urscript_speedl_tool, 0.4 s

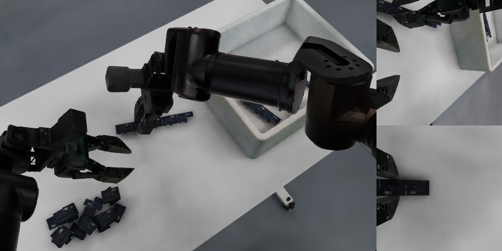R -129 817 421, -40 91 -9, -21 0 98, 26. L -134 744 292, 72 68 16, 22 0 -98, 40. Camera 834, 0 89 46, 100 0 0

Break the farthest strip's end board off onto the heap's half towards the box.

speedl(in_tool([0.002, -0.116, -0.102, 0.00, 0.00, 0.00]), a=5) # right
rq_move(255) # right
speedl(in_tool([0.000, 0.000, 0.000, 0.00, 0.00, 0.00]), a=5) # left
rq_move(144) # left
